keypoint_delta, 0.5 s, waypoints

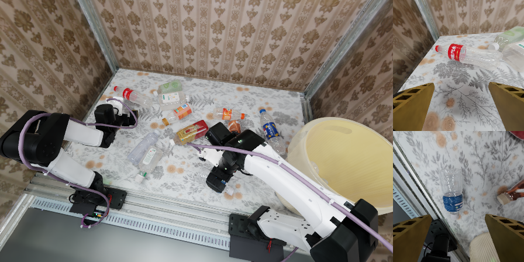R 91 620 222, -8 99 9, 54 -3 84, 93. L -350 678 546, -2 43 90, 99 10 -2, 94. Camera 751, 0 84 54, 100 0 0

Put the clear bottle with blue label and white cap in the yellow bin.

R485564503504496480493505497 L500500500
